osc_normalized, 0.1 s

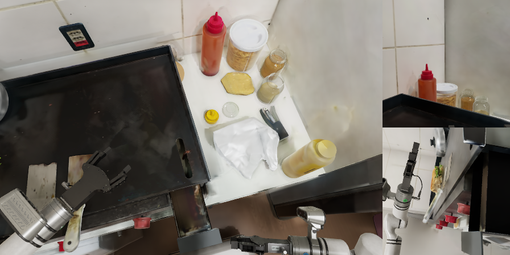R 150 -56 164, 33 94 -10, 16 -16 -97, 34. L 414 179 299, 53 -83 -15, -84 -54 0, 62. Camera 233 45 893, 34 -10 -94, -27 -96 0

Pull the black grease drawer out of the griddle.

done
